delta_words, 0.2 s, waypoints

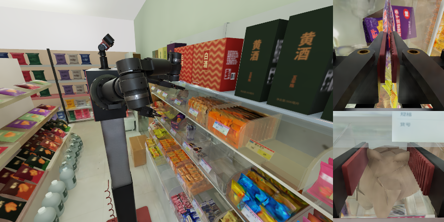R 129 207 1126, 89 29 34, 36 0 -93, 46. L -68 497 1230, 77 45 44, -40 89 -22, 4. Camera 700, 0 34 94, 100 0 0

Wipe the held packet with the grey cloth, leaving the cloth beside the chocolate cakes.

R right 0 close 4 L right 0 close 4
